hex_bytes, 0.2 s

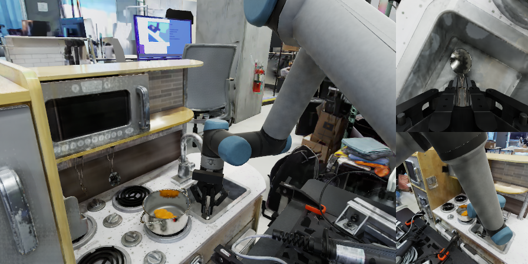R 51 533 663, -5 99 -15, -97 -2 23, 11. Camera 499, 1 36 93, 100 -4 0

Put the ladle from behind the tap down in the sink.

7FF7FF7FB800800800FFF
